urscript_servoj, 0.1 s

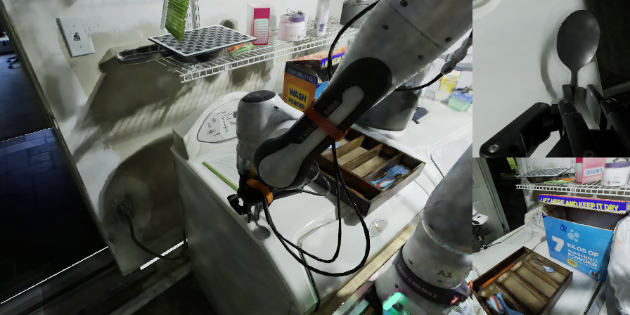R joints 4 -7 27 -155 5 149 43, 347 206 13, 0 0 -100, 25 97 0, 22. Camera -34 528 569, 66 -47 -59, -58 -82 0
servoj([0.0767, -0.1188, 0.4684, -2.7082, 0.0803, 2.5928, 0.7431])
rq_move(192)

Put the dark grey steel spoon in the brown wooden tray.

servoj([0.0732, -0.1226, 0.4656, -2.7238, 0.0840, 2.6049, 0.7319])
rq_move(255)
